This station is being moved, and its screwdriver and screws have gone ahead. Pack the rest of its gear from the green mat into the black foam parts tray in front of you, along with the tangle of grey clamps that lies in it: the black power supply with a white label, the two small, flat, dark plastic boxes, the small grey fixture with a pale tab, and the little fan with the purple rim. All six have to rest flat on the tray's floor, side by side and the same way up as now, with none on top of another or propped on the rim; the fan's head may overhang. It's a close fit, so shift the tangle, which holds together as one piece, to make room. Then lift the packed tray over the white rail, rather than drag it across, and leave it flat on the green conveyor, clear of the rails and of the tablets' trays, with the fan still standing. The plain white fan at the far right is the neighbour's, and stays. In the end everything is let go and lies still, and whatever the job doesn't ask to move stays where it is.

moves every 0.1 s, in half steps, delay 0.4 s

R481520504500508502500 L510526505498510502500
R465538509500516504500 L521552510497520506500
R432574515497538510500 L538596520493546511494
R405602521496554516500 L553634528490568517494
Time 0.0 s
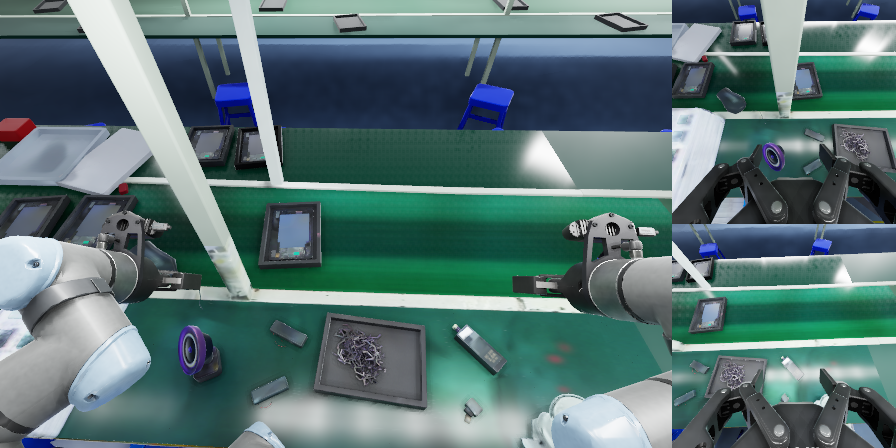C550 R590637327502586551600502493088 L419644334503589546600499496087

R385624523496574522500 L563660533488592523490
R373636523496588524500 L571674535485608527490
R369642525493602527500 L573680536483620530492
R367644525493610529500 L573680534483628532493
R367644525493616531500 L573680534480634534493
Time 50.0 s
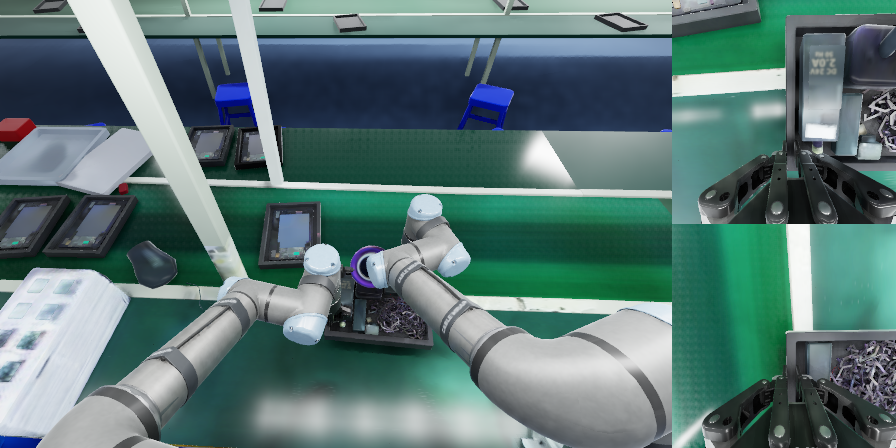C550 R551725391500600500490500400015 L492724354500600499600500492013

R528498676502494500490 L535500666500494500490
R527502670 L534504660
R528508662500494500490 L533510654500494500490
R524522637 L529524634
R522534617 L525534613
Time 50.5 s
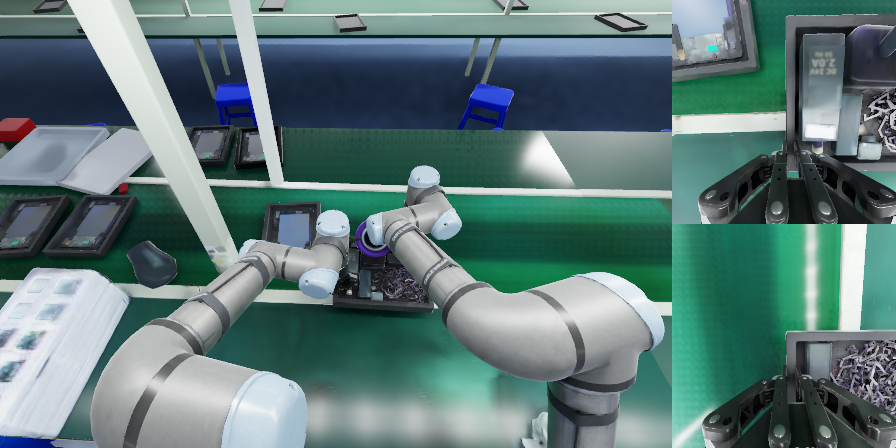C550 R555725415500600500493500400015 L496724376500600499600500494014

R516548582 L518550584
R512558558 L512562560
R507558533 L506560537
R504552519 L504554522
R503542510 L503544512
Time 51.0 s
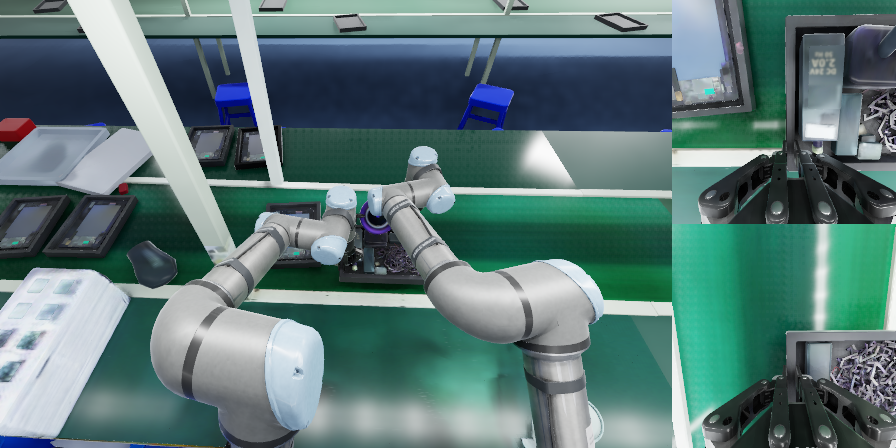C550 R558729438500600500496500400015 L501729398500600499600500497014

R501534506 L501536508
R502528502 L501530506
R502524500 L500526502
R502516500 L500518502
R500508500 L500510502
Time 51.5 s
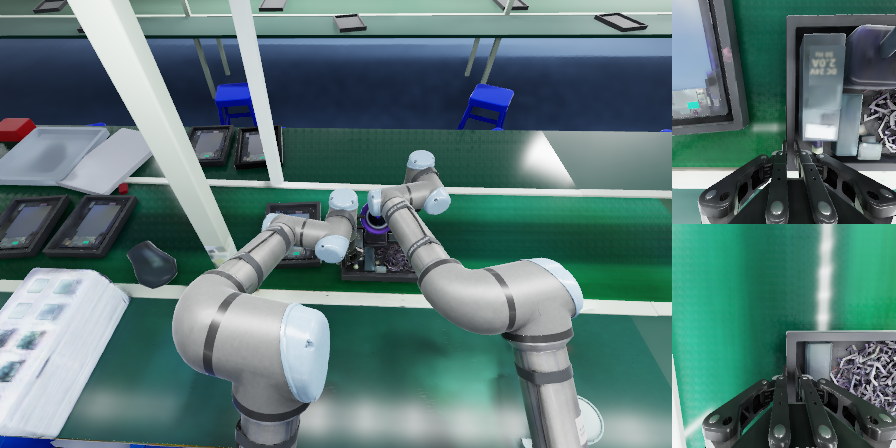C550 R559737441500600500496500400015 L501736401500600499600500497013

L500504502
hold
hold
hold
R500500500500500500514 L500500502502500500514
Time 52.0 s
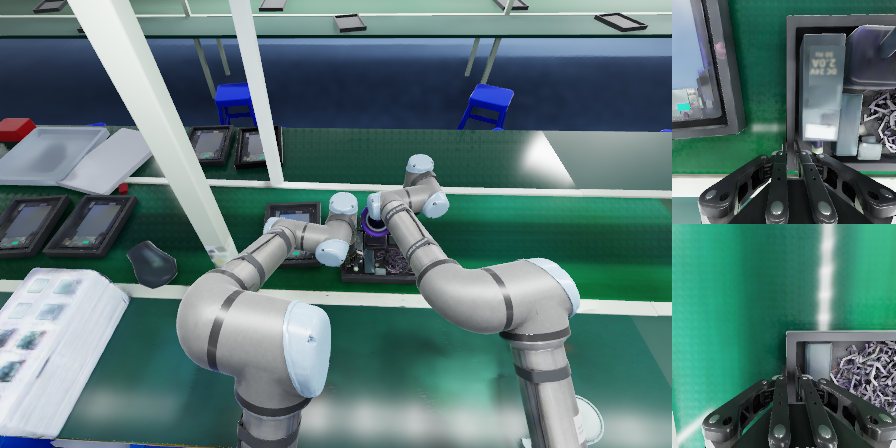C550 R559740441500600500496500400015 L501739401500600499600500497013

R500500500500500500506 L500500502502500500507
R500498500500500500506 L500500502502500500507
R500498498500500500506 L500498502500500500507
R502478498 L500478498
R502458500 L500458498
R504432498 L496432500
